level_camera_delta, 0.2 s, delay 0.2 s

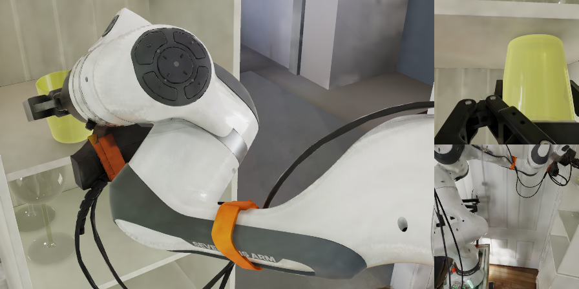R -209 327 682, -50 45 74, -83 1 -56, 70. Camera 629, 0 50 86, 100 0 0

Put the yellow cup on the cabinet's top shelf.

R501502502501501501461
